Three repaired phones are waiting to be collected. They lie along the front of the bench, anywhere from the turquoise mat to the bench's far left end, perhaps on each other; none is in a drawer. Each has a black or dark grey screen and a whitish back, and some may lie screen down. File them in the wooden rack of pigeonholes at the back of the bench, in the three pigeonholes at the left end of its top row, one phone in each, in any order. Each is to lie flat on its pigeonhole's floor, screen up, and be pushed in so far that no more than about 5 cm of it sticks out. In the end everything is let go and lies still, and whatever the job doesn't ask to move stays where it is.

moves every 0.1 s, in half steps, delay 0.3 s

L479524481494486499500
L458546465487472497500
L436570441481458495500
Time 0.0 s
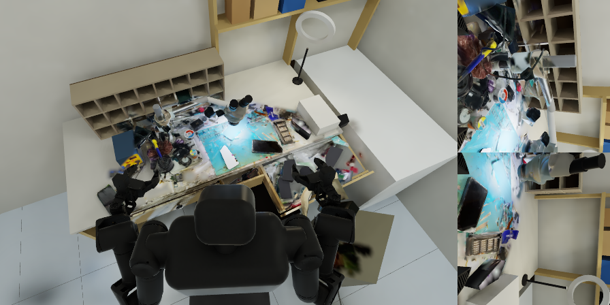C559 R576730381472526593595497530094e574755258 L412732375525525594597499475095e422756251

L422584430478448495500e554460417
L415590419474444493500e520434398
L413592413472446494500
L409590412472444494500
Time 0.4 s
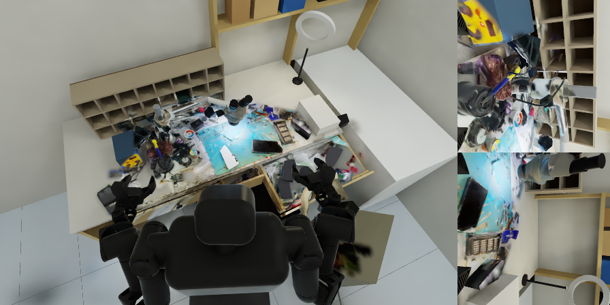C559 R576730381472526593595497530094e574755258 L401743368503534594600496498095e430753243

L413586413474444493500e497460458
L420574421475450495500e493480479
L429564429478456495500
L448542449486468496500
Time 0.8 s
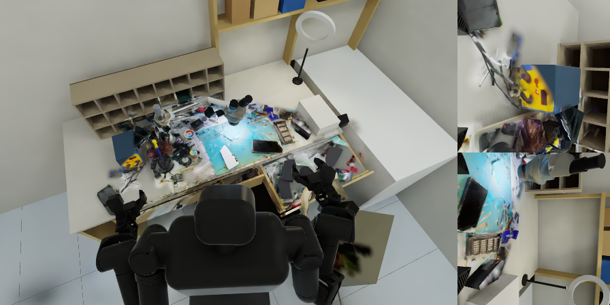C559 R576730381472526593595497530094e574755258 L381762349464552577589495545095e433743228

L465528467492478496500e487496497
L482514484496488498500e484492493
L496508495
hold
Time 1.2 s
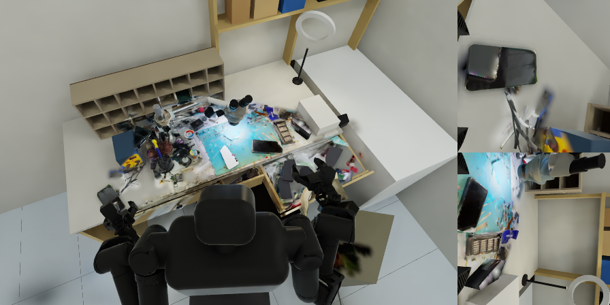C559 R576730381472526593595497530094e574755258 L370771337448561560575499566095e433742227

hold
hold
hold
L478522518
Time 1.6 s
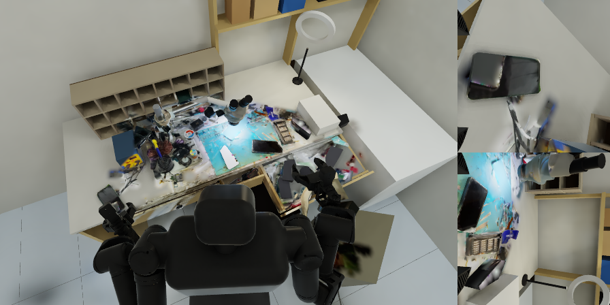C559 R576730381472526593595497530094e574755258 L369772337448562559574499567095e429742228

L458544534
L453554541e437506524
L458556540e433498519
L472552526
L484540518
L492520512
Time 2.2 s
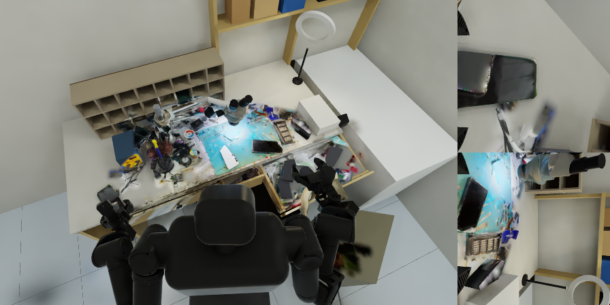C559 R576730381472526593595497530094e574755258 L361780343447561559574499567095e423743231

L497508505e469482494
L498500504500500500466e472480492
L500504497497500500466
L502502499498500501470
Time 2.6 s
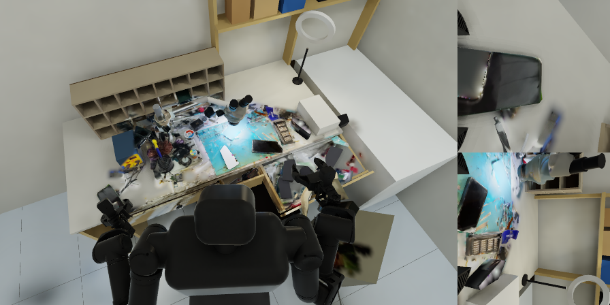C559 R576730381472526593595497530094e574755258 L358786347448562559574499567095e418743233

L501502502500500500484
L503504500500500500487
L502502499499500498487
L502502499499500498487
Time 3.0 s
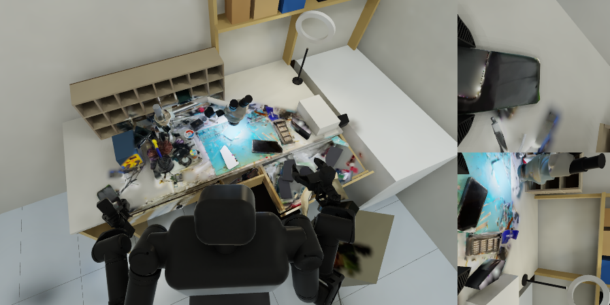C559 R576730381472526593595497530094e574755258 L358786347447562558574500567075e415741232

hold
hold
hold
hold
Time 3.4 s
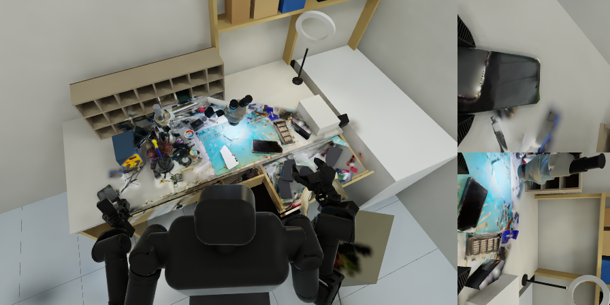C559 R576730381472526593595497530094e576754258 L358786347448562558574499567075e415741232

R489518527492488491500 L500472500
R479536553485474481500 L500442503
R469554582476460473500 L497406534503504503490
R464568597471452467500 L495386563505506506490e430504553
R466572600468448464500 L500384591507508505490e412508582
R468572594467448463500 L504392603505510503490
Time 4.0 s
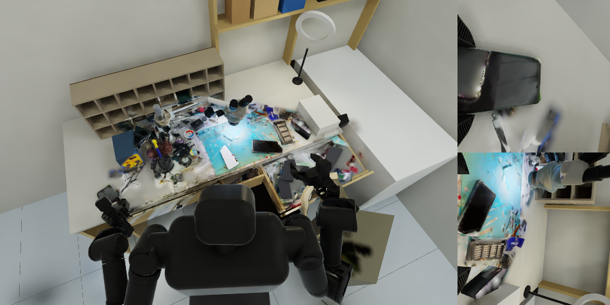C559 R572736390461539584588489546094e592748270 L359779347449565557575500567075e410741236

R476570587467450463500 L505396610505512503490
R476562574471454467500 L511402610504512502490
R492542550481470477500 L505438569504506502490
R492542550480468475500 L509444570506506501490
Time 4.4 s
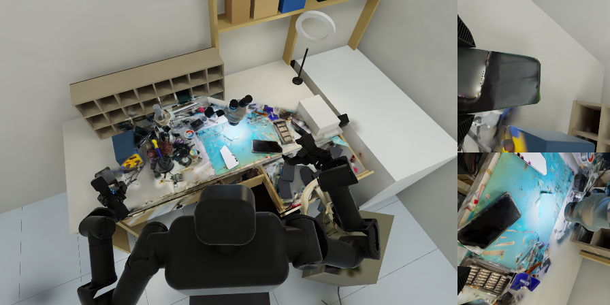C559 R565748407448563558564484575094e614731294 L360762363452564560578501562075e396742249

R487554560472456466500 L517436593503508500490
R483552561472454466500 L527418618504512502490
R485544551476460471500 L528426619503512500490
R496532537483474480500 L535436621503512500490
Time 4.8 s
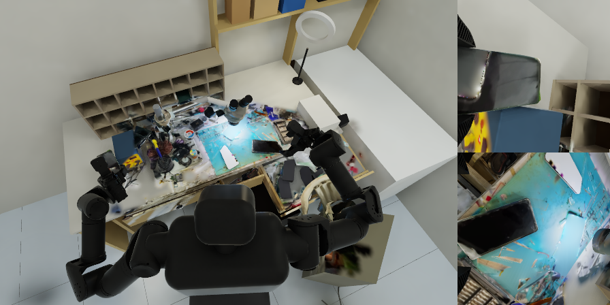C559 R562761420452584526533490594094e612717321 L364748383457563564583500556075e381734269

R499520524489484486500 L538442622503512500490e457392595
R503508513494492492500 L546454622503514500490e482418601
R498502504 L542462621503512503490
L549472610503512500490
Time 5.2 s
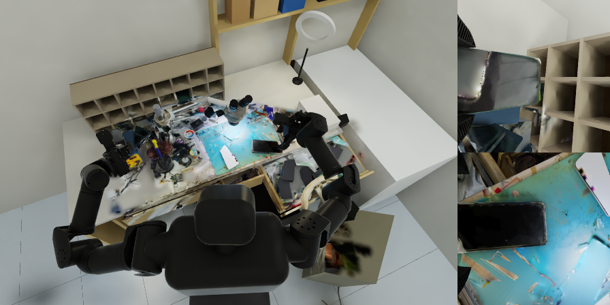C559 R559767427462592506511498599094e600714338 L371738404462563568587500549075e372722288

L551474600506512498490
Re506486501 L533480571504508499490
Re507484502 L524484548
R504500502 L509486526
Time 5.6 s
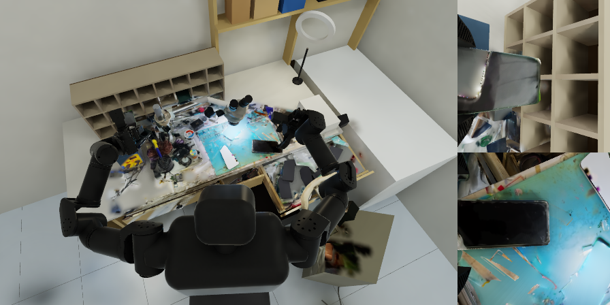C559 R559768428464593503509500600094e598712341 L381734428469563571592501539075e375715309

L503488510
L497490503
L500490503
L500490503
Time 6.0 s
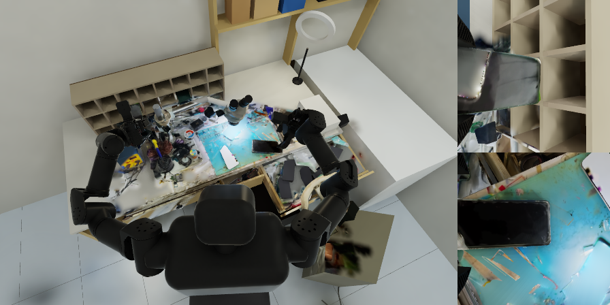C559 R560768428464593503509500600094e598711341 L384733434470563572593501537075e379716317

L498490504
L498490501
L498492501
hold
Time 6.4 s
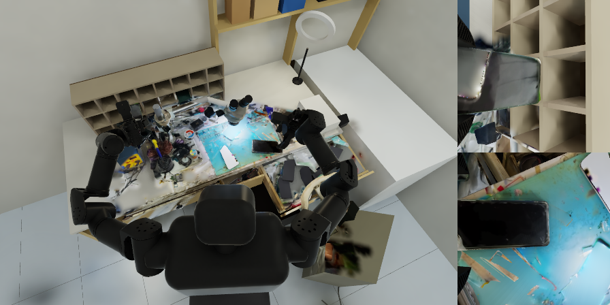C559 R559768428464593503508500600094e598711341 L384733434470563572593501538075e379716317

hold
hold
R486520501 L491502518502502499490
R470540504 L484504537
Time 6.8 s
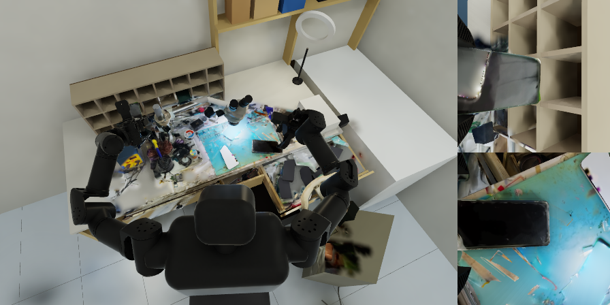C559 R559768428464593503509500600094e598711341 L384732434470563572593500538075e379715317

R450564502498496501500 L477506547
R446574503 L481504552
R456568500498496501500 L475502564
R469556500 L472502573
R484542500 L471502575
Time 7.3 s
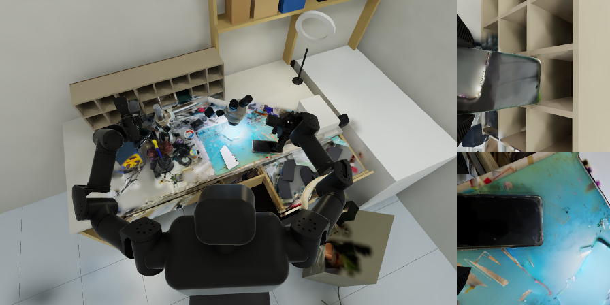C559 R552778429463593504508499600094e593715343 L380732443471562573593500537075e382713323

R487534497 L471502575
R493520498 L475506564
R495512497 L479506553
R497504500500498500470 L488510533
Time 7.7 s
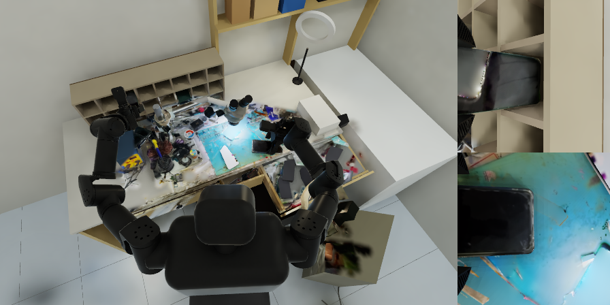C559 R548787429463593503507500600094e589718344 L374733458472562573593500536075e389707333

R497504500500498500470 L494510518
R497502500500500500474 L496508508
R497508497499500498486 L500504503
R498510494497500500486
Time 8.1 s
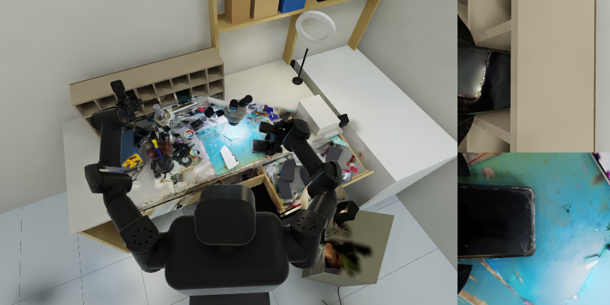C559 R547788430463593503507500600085e588719344 L371735465472562573593499537075e394701340

R498510494497498500486
R498508494
R498508494
R498510494
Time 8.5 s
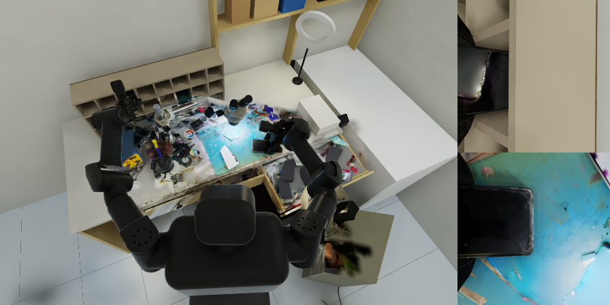C559 R547787430463593503507500600080e588719344 L371735466471562573593499537075e395701341

R498510494
R498508494
R498508494
R498508494
R498508494
R498508494
R498508494499500498514
R498510494499500498505
R498512494
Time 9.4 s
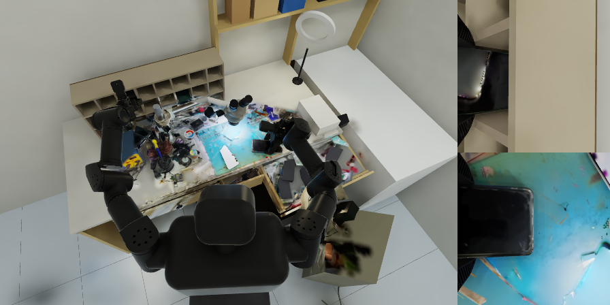C559 R547787430462593503507500600080e588719344 L371735466471562573593499537075e395701341

R499510498
R502508499
R500506497
R500506497500500500478
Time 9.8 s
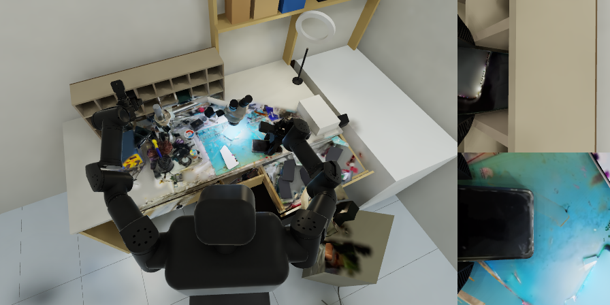C559 R547788430463593502506500600087e588719344 L371735466471562573593499537075e395701341

R500506497500500500478
R502508496500500500480
R503510495499500498486
R503508495499502498486
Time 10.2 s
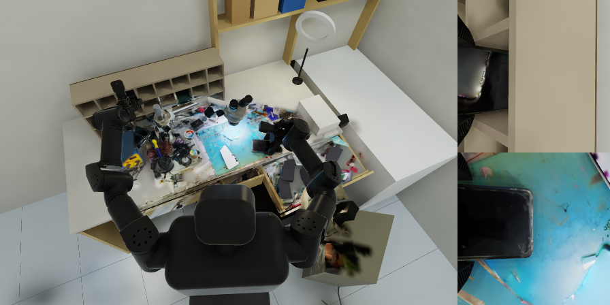C559 R547788430463593503506500600083e588719344 L371735466471562573593499537075e395701341

R503510495499502498486
R502510496
R502510496
R503510495
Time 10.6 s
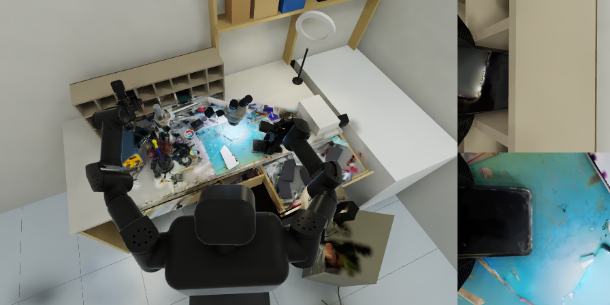C559 R547787430463593503506499600080e588719344 L371735466471562573593499537075e395701341

R503510495
R503510495
R502508496
R502510496
R503510495
R503510495
R503510495
R502508496
R502510496
R503510495
R501480494 L500500500500500500514
R498450494 L500500500500500500507
R459432487504494505490 L500500500500500500505
R419426484510488510490
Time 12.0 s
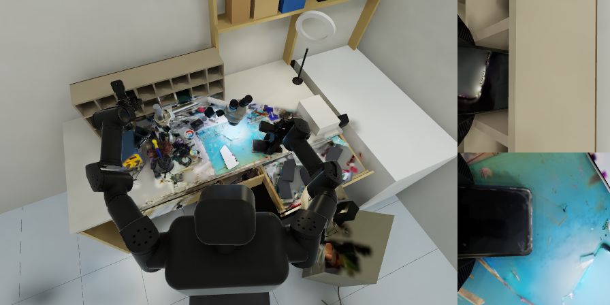C559 R547787429463593503507500600080e589718344 L371735466471562573593499537075e395701341

R388446471513482513490 L504480486
R378460465515482511490 L510466474
R375464461513482513490 L516442450503504500514
R370460459514480514490 L525432430501508502514
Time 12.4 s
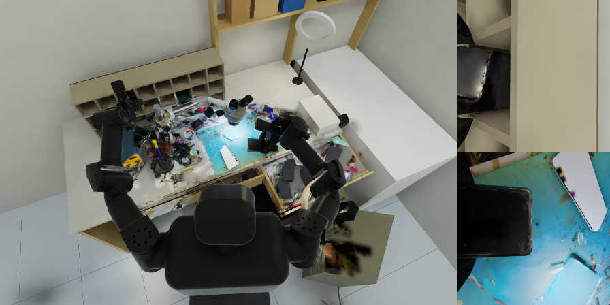C559 R537777425460592503502498600080e591718343 L372735466471562573593500537081e394701340

R375458461514482514490e468528503 L534432410500526510511
R375456461513482513490e461528506 L545442398500546518505
R375452458511482514490 L545458388496554524500
R379450460511482514490 L549466387498558525500e434476404
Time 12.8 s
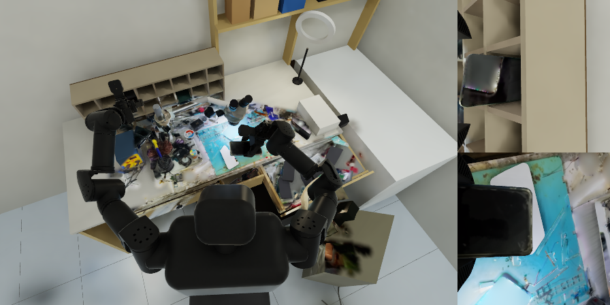C559 R509771416452587506489487599080e587722343 L378723452476562575596502529094e385703330

R380450459513482513490 L552476384498558525500
R380448459513484513490 L551484383496556527500
R382442460513484513490 L557496383496556527500
R382442460513484513490 L558502385498556525500
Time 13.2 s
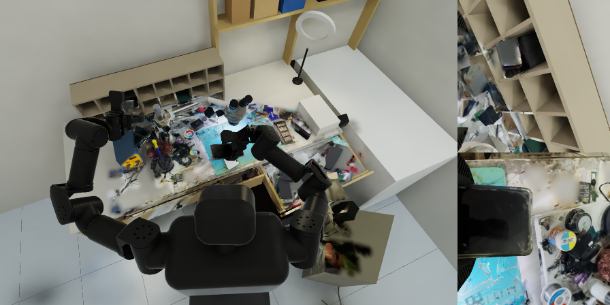C559 R485763408444582505478479595080e578726345 L388716429499561579598518488095e371698310

R383440462513484513490 L560518384495554525500
R383440459513484513490 L558526382495552525500
R387438461512484511490 L560534384493552524500
R390438461512484511490 L558538385493550524500
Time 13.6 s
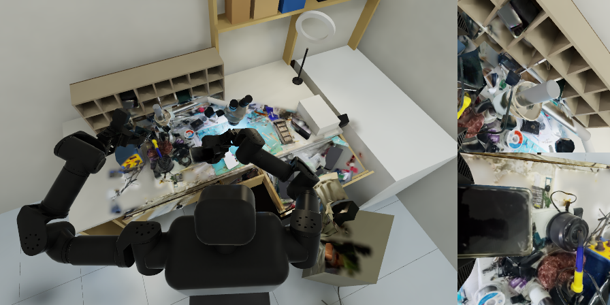C559 R461754399436577504470470590080e566726348 L400714406520564574580533450095e365684285

R404442468510488510490 L554536401495542519500
R416448471509490508490 L545530416497536515500e528454443
R441462481508492506490e469468515 L531522441498526510500e521468462
R459470487505494506490e484468516 L520518458496516508500
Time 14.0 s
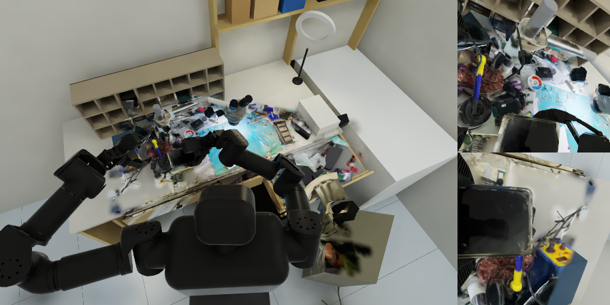C559 R441745391431573503463462585080e555725351 L411720386532570564555541427095e367669267

R483482501 L512510480498508504500
R494488502 L505500493
R500490503
R500490503
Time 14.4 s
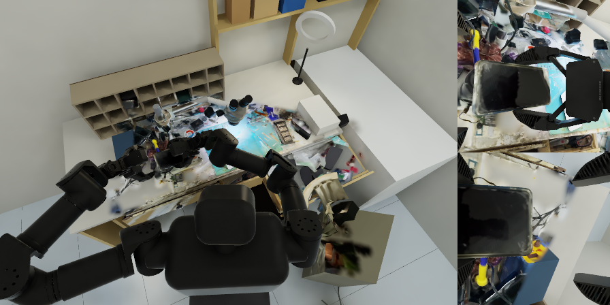C559 R430739387429570501460458582080e548720353 L417724376537573557539543419095e371663259

R500490503
R500490503
R500490503
R498494501
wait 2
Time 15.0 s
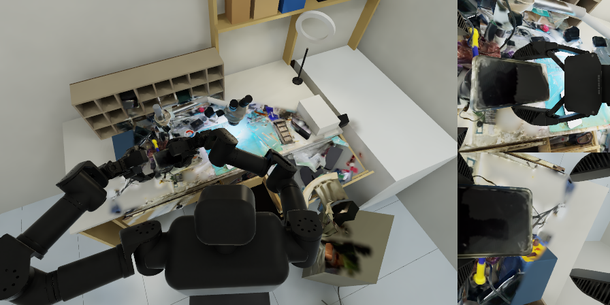C559 R430738387428570502461457581080e548720353 L418724375538573557538543419095e371663259

hold
L510520512
L519538523497498500500
L527552530
L527550532
L519542526
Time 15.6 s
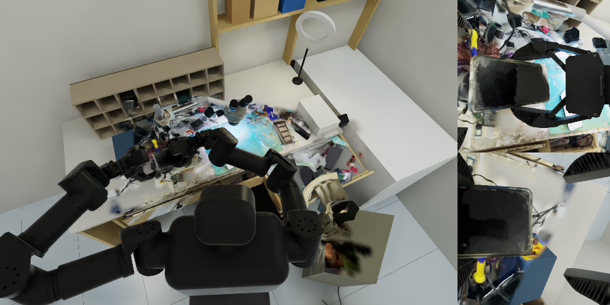C559 R430738387428570502461457581080e548720353 L419727377537573557539543419095e370666263

L512530521
L505514512499500498470
L501506504499500498470
L497502503500498500474
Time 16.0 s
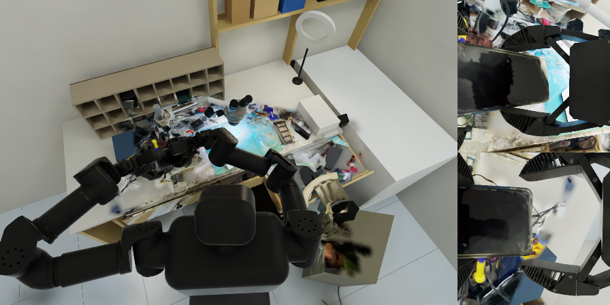C559 R430738387428570502461457581080e548720353 L423735382537574556539543418095e366671271

L498502501500498500486
L498502501500498500486
L498502501500500500485
hold
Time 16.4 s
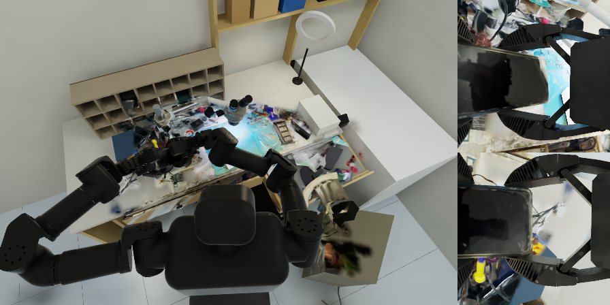C559 R430738387428570502461457581080e548720353 L424736383538574556539542418080e366673273

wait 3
R500498500500500500516
R500498500500500500516
R500498500500500500514
R503504500500500500507e507492505
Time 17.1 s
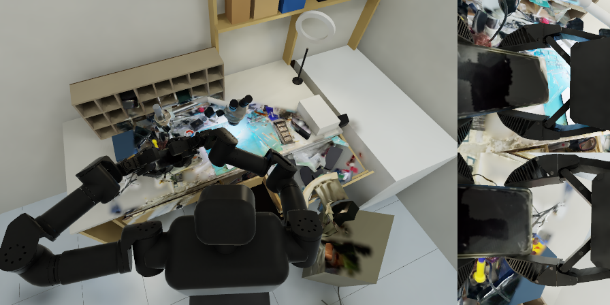C559 R430738387428570502461457581080e548720353 L424736383538574556539542418080e366673273

R523484499e526482510
R547462500
R573464504508488491500 L471490503501484494490
R591478510516476484500 L441482504503468487490
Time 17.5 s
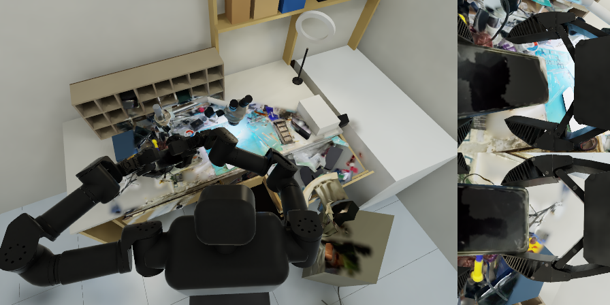C559 R430737387428569502461457581095e549718354 L424736383538574556539542418080e366672273

R600512524525464477500 L401476512506452482490
R598540525531454472500 L381474515505442478490
R599556535533454468500 L367478524505436478490
R597554539533454468500 L368482531507436476490
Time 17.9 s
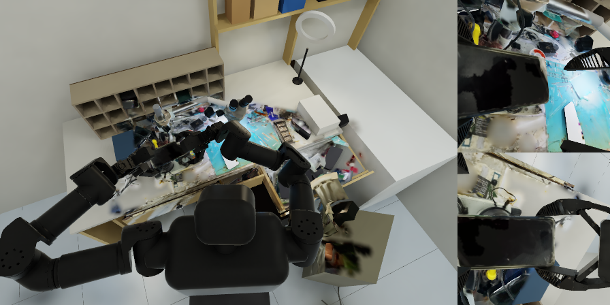C559 R447732388435576498443453568095e561711356 L414733384532570564558539429080e367670268

R594550542531452469500 L368492538507436476490
R592550546531452469500 L368496541507438476490
R589548551531454469500 L374504549507442476490
R586548551531454469500 L374506555505442478490
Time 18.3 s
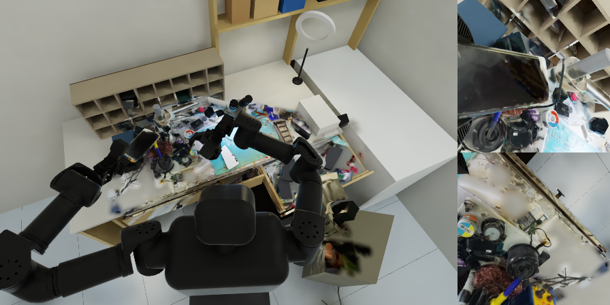C559 R467743394455589498414457529095e569704357 L387729391510563577589529466080e368669264

R580546553531452469500 L381514559505444478490
R574544553531452469500 L383516563505448478490
R565536550527458473500 L398518558505454481490
R555530545523464478500 L410516554504460483490
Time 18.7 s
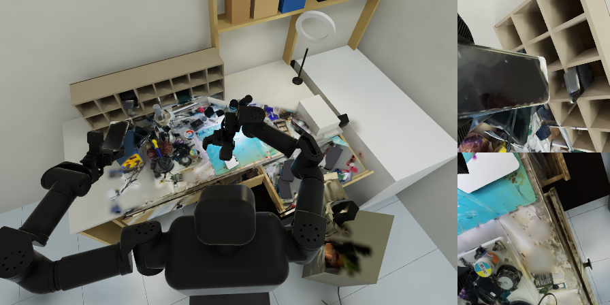C559 R482751403473596507404473492095e568699358 L364731400489560579599516502080e366675270

R539520532516474484500 L439512540503472487490
R525514518510482490500 L456508526502482493490
R509506508505492496500 L480498514502492496490
L494496505
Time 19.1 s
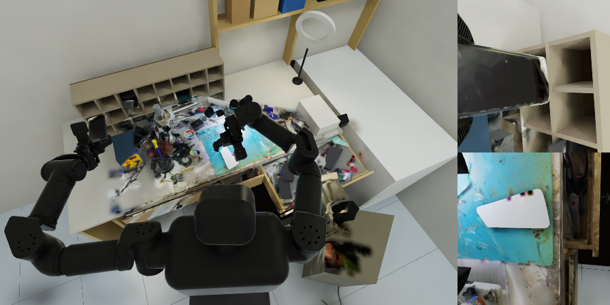C559 R495759413487597520408496460095e564694359 L345734411473560575595503532080e364684282

L498496501
hold
hold
hold
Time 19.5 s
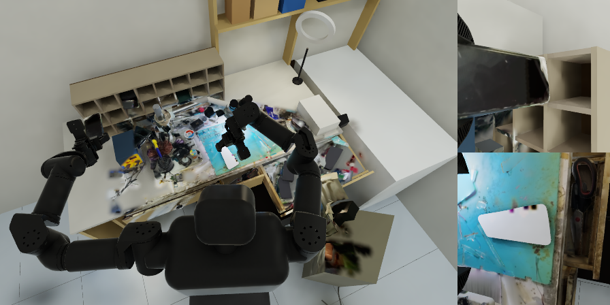C559 R497760415489597523411501455095e563694360 L341735413470561574593500537080e364687285

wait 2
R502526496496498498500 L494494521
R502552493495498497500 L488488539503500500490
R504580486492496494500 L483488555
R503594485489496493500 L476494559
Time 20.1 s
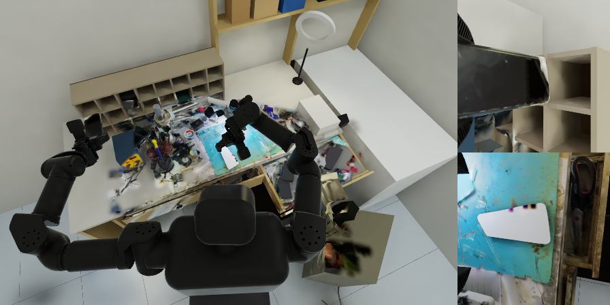C559 R497761415488597523411500455095e563694360 L341735414470561574593500537080e364688287

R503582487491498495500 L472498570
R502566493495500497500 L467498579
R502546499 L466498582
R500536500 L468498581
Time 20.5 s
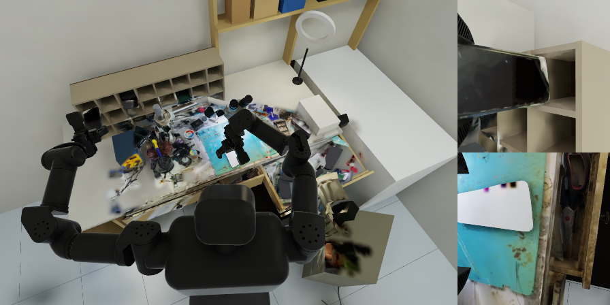C559 R497776413491598517412500453095e559699359 L337734425470560574593501537080e366694298

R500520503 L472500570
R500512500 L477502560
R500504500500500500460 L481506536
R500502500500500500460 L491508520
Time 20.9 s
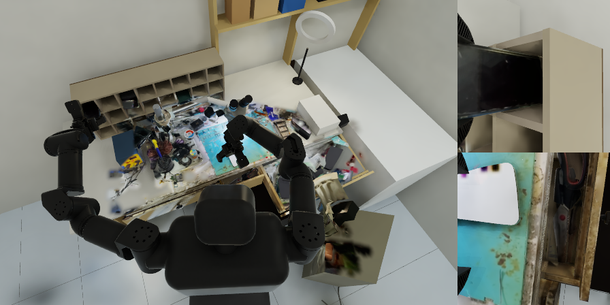C559 R497784412492598516412500452095e556702359 L330735441470560575593500537080e374698317

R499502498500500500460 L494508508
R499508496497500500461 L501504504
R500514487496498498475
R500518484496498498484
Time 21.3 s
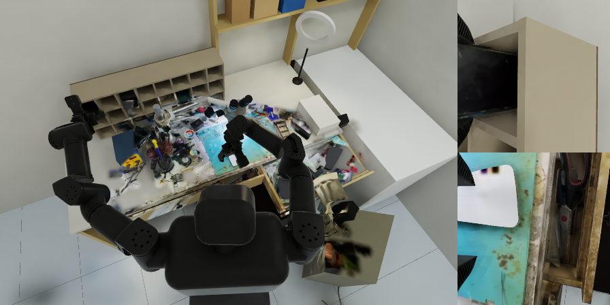C559 R497783414492598517412501453069e556702359 L327736448470560574593500538080e380696327

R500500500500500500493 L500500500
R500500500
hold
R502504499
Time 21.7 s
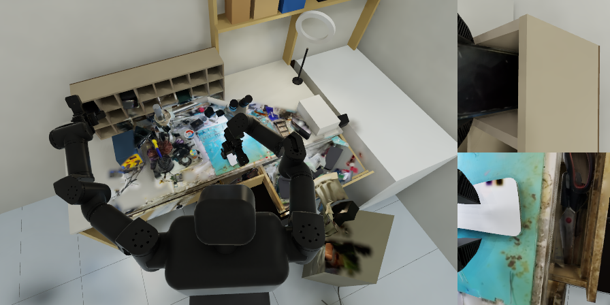C559 R497781415492598518412501453040e556700359 L327737448470560574593499538080e380696328

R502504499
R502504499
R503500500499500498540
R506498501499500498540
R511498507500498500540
